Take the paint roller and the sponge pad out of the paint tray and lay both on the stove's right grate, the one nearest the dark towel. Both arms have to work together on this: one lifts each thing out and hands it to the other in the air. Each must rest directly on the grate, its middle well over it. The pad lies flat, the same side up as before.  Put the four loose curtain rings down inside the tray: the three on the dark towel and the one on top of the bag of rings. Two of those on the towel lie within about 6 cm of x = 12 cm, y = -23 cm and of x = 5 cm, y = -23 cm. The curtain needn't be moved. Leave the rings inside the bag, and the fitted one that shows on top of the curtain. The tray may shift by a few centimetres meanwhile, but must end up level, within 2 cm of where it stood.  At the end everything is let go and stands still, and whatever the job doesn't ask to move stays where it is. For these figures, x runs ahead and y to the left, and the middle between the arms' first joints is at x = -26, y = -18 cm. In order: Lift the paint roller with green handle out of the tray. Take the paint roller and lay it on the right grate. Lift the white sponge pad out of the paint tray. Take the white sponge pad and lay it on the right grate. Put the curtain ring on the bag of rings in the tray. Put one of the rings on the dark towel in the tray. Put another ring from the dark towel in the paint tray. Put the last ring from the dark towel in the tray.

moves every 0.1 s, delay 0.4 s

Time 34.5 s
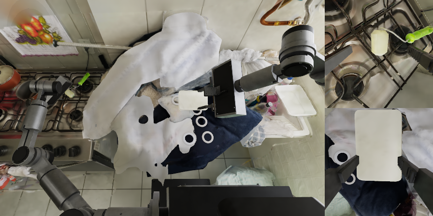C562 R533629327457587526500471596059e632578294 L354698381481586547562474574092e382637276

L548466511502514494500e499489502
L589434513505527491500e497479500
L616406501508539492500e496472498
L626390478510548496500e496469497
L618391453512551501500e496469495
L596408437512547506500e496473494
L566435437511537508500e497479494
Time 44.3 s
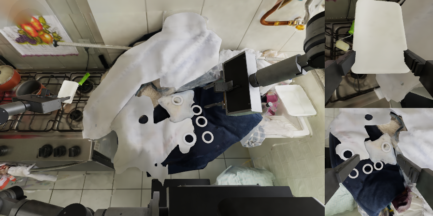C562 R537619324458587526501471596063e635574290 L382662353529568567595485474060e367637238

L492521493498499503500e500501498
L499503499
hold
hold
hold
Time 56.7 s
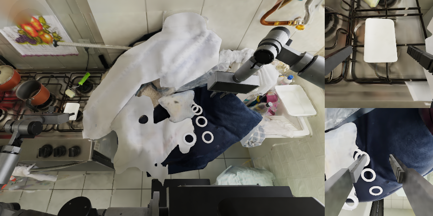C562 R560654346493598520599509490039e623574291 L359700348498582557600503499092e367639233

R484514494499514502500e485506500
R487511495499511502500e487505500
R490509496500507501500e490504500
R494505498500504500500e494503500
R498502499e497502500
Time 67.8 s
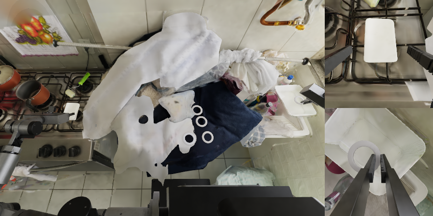C562 R721710367524592530571504430008e692609280 L359700348498582557600503499092e367639233

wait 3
R500505502
R500509504
R499510504
R499510504
R500510503
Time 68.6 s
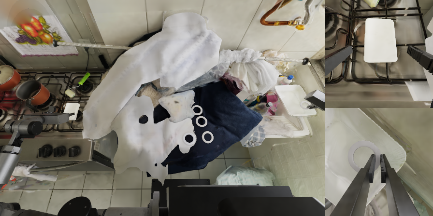C562 R729714364529591530571501429008e693613278 L359700348498582557600503499092e367639233

R500510503
R500510502
R500510501
R499509501
R499507500
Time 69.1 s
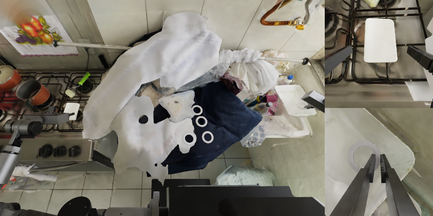C562 R729719366529591530571501429008e692617281 L359700348498582557600503499092e367639233

R500503500500500500516
R500501500500500500516
R500500500500500500509
hold
hold
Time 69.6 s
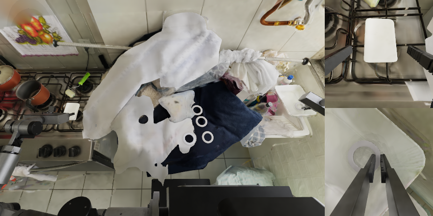C562 R729723366529591530571501429008e691620283 L359700348498582557600503499092e367639233

hold
R499494500
R499489499
R500487500
R500487499
R499487499
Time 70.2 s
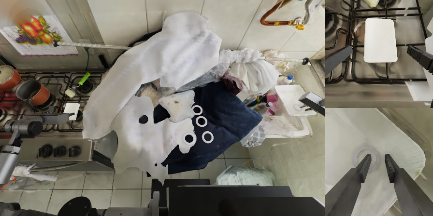C562 R729723366529591529571500429024e691619283 L359700348498582557600503499092e367639233

R500487499
R499487500
R499487500
R500493500
hold
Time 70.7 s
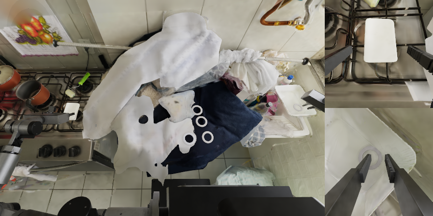C562 R728717366528591530571501430024e692615281 L359700348498582557600503499092e367639233

hold
hold
R480496506500498503500e497497502
R427483521499492509500e489487509
R364462528496484516500e477474517
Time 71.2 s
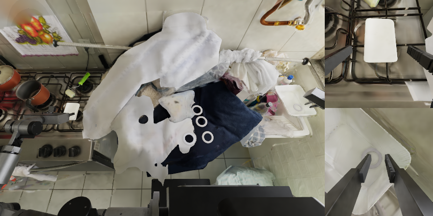C562 R728713366528591530571501430024e691612281 L359700348498582557600503499092e367639233

R321439515493476517500e467461519
R391458504496485509500e479474510
R393451482495482506500e475469506
R352429444488471503500e461451505
R407451462494480501500e473467502
R435460449494482496500e474469497
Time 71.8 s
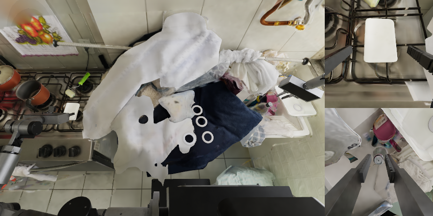C562 R671696373502596527585513449024e682600286 L359700348498582557600503499092e367639233

R428451418490475490500e463458493
R446458423492477488500e464462490
R478478453495488490500e478478493
R493492483498495496500e491492497
R499498498
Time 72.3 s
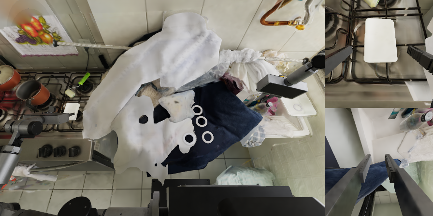C562 R619669346495599509599506484024e668583287 L359700348498582557600503499092e367639233

hold
hold
hold
R493501504501500500500e495500502
R475502515504498500500e480501510
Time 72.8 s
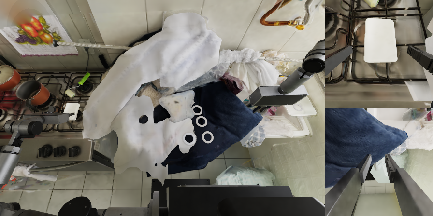C562 R608660329505600503600495501024e657574285 L359700348498582557600503499092e367639233

R452504526507495500500e462504518
R430508529508493501500e447508522
R415512525509492503500e438513521
R410514517508492504500e437516516
R414515507506492504500e441518511
R429514500504494504500e453517506
R457509497502496503500e472511502
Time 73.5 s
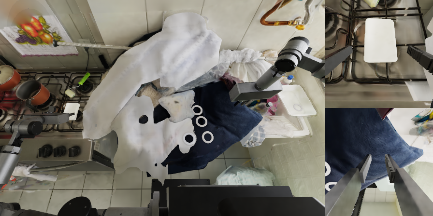C562 R585662341503599514600496508024e641576291 L359700348498582557600503499092e367639233

R484503498e490504500
R498500499
hold
hold
hold
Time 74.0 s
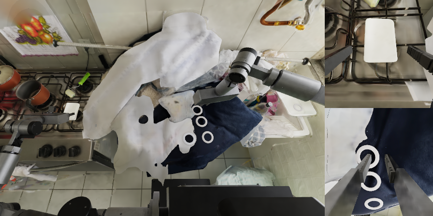C562 R550668343494597522598502519024e617583296 L359700348498582557600503499092e367639233

R499505500501501498500e493501499
R498514499504501494500e483502497
R498515497505499493500e482502497
R498507498502499497500e491501498
hold
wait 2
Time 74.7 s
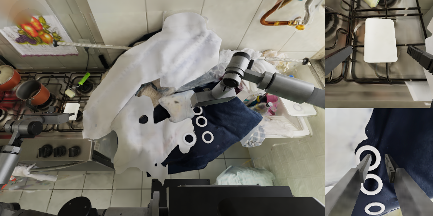C562 R549671343499597526598496518024e613583295 L359700348498582557600503499092e367639233

hold
R501504500
R501508501
R501509501
R501509500
R501507500
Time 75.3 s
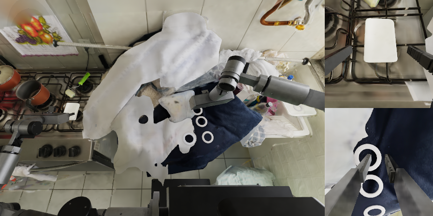C562 R549673343500596527598494518024e611584295 L359700348498582557600503499092e367639233

R501504500
R500503500
R500503501
R500501500500500500494
R500500500500500500494
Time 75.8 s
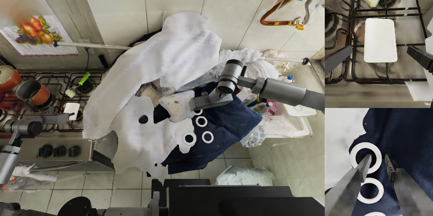C562 R549677343500596527598495518024e611585296 L359700348498582557600503499092e367639233

R500500500500500500489
R500500500500500500490
R500500500500500500492
R500500500500500500494
R500500500500500500495
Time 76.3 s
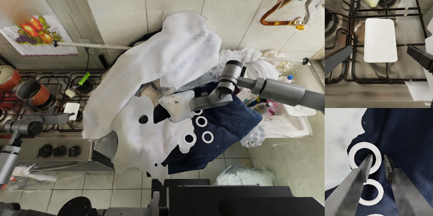C562 R549678343500596527598495518019e612586296 L359700348498582557600503499092e367639233

R500500500500500500495
R500500500500500500495
R500500500500500500495
R505499501500500500504
R510497502
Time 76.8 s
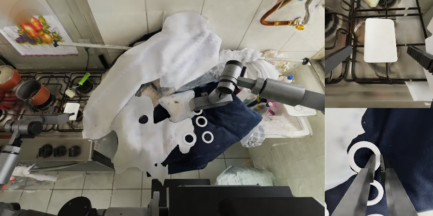C562 R549678343500596527598495518007e612586296 L359700348498582557600503499092e367639233

R507498502
R506498501
R508497501
R508497502
R505493501
R503489500
R503487500
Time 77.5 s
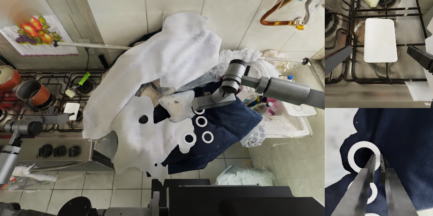C562 R553677343500596527598495518007e615585296 L359700348498582557600503499092e367639233

R503487500
R503488500
R504487500
R502492500
hold
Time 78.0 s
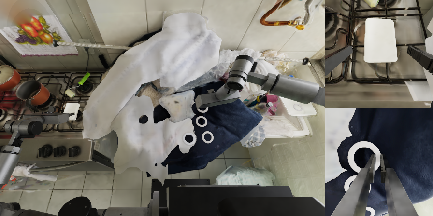C562 R556672344501596527598494518007e617582295 L359700348498582557600503499092e367639233

hold
hold
R519494498499501497500e508493497
R567478491496505491500e531475486
R616461475492511487500e558458468
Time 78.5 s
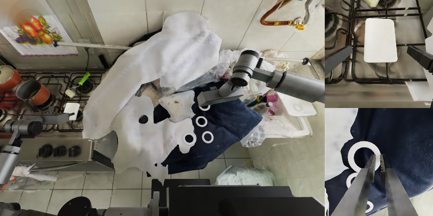C562 R557668344501596527598494518007e621579293 L359700348498582557600503499092e367639233

R637452449487515489500e574453451
R626455425483515493500e576461440
R594466422484513498500e564475442
R551482445489508502500e540489460
R517493479496503502500e516497484
R502499497
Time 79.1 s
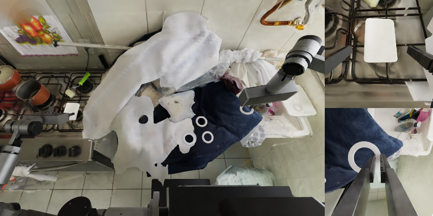C562 R600654331519597513598480506007e640565282 L359700348498582557600503499092e367639233

hold
hold
hold
R500503507501501501500e502502503
R502513528504504505500e509510511
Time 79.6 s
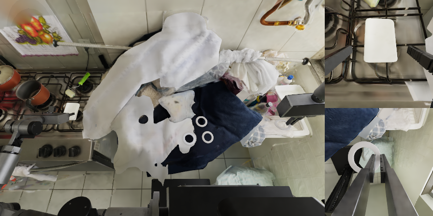C562 R627645308520598494598479497007e659559266 L359700348498582557600503499092e367639233

R507526553508509509500e518521521
R517539572511515511500e526532527
R535552584513519511500e531542529
R558565586514522509500e534550527
R584575578514524504500e535555521
R605581561512525499500e533557514
R619581537510523494500e530554507
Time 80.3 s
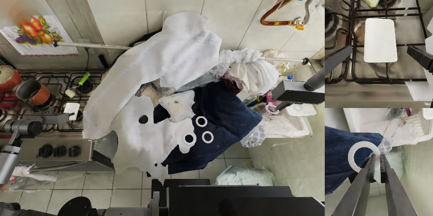C562 R632658335506600506598495479007e667570274 L359700348498582557600503499092e367639233

R621573514509519491500e527548499
R609559497506515490500e522539495
R586543488503511490500e516529495
R551525489502506494500e509517496
R518509495e503506498
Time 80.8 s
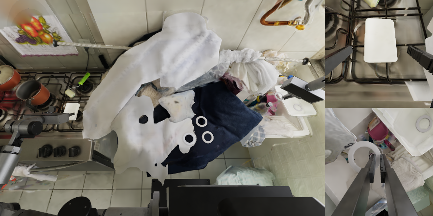C562 R677694368511596527582507443007e683596283 L359700348498582557600503499092e367639233

R503501499
hold
hold
hold
R499505503
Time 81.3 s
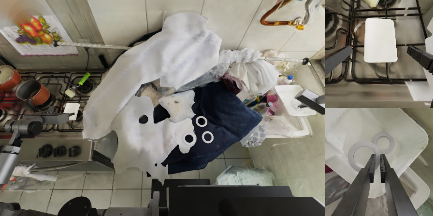C562 R716714365528591529571500430007e691608281 L359700348498582557600503499092e367639233

R498509506
R498510506
R498510506
R498510504
R498510503
R499510502
R500510501
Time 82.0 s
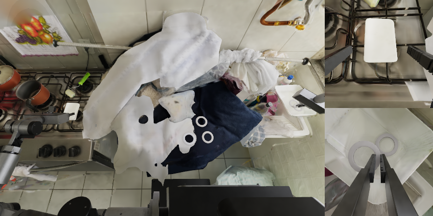C562 R715717368528591530571501430007e689611283 L359700348498582557600503499092e367639233

R500509501
R499507500
R500503500500500500517
R500501500500500500517
R499500500500500500509
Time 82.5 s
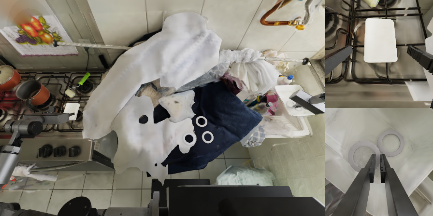C562 R715722369528591530571501430007e688615285 L359700348498582557600503499092e367639233

hold
hold
hold
R500495500
R500489499
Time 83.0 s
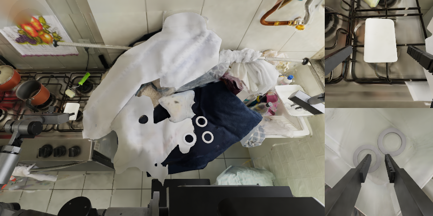C562 R714723369528591530571501430024e687615286 L359700348498582557600503499092e367639233

R499487499
R499487500
R499487500
R500487499
R499487499
R499487499
R500493500
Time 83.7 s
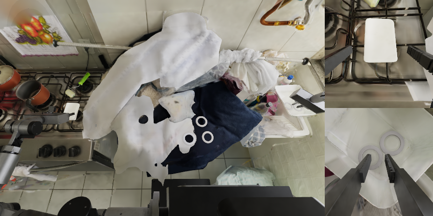C562 R713718369528591530571501430024e688612285 L359700348498582557600503499092e367639233

hold
hold
hold
R481493505499498502500e495495503
R432474515498493506500e484482510
